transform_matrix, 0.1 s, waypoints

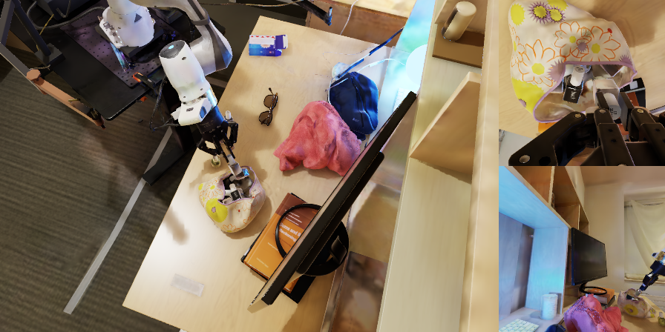R 665 -182 156, 56 -7 -83, 22 97 7, 17. Camera 1074 -530 1138, -31 33 -89, 74 67 -1
matrix: -0.800 0.219 0.558 0.665 0.217 0.974 -0.070 -0.182 -0.559 0.065 -0.827 0.156; gripper: 0.017

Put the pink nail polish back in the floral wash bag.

matrix: -0.787 0.187 0.587 0.688 0.182 0.981 -0.069 -0.194 -0.589 0.053 -0.807 0.148; gripper: 0.008
